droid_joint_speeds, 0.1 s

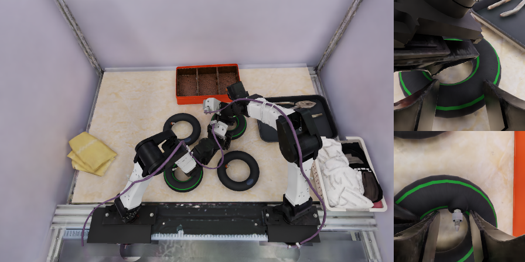R joints 26 115 80 -23 -24 -60, 412 -60 57, 23 58 -78, 97 -5 25, 38. L joints -55 126 47 74 -21 -1, 346 -77 62, 83 -55 -8, -55 -84 1, 56. Camera -160 10 979, 48 4 -88, 1 -100 -4

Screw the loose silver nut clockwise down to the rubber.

[-0.01, -0.01, 0.01, -0.01, 0.00, -0.01, 0.55, 0.00, 0.00, 0.00, -0.01, 0.00, 0.00, 0.34]
